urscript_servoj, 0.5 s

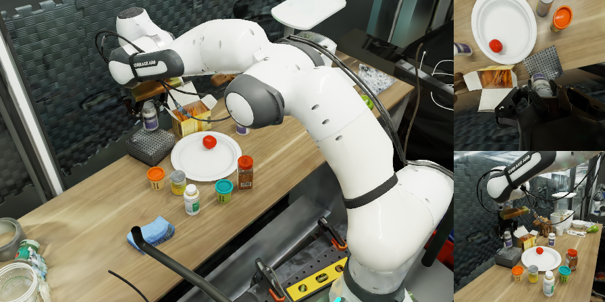R joints 12 53 -2 -64 0 116 17, 759 131 125, 0 -3 -100, 10 99 -3, 46. Camera -209 529 995, 58 -41 -71, -58 -82 0
servoj([0.2048, 0.9292, -0.0414, -1.1097, -0.0021, 2.0318, 0.2891])
rq_move(111)

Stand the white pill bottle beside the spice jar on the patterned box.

servoj([0.1943, 0.9771, -0.0293, -1.0695, 0.0176, 2.0346, 0.2874])
rq_move(238)
